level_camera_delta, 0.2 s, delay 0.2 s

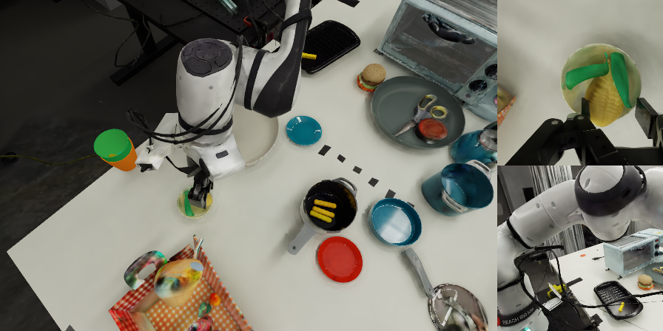R -98 597 223, -13 97 -21, 21 24 95, 49. Camera 654, 0 89 45, 100 0 0

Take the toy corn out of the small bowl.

R536447553502501499460
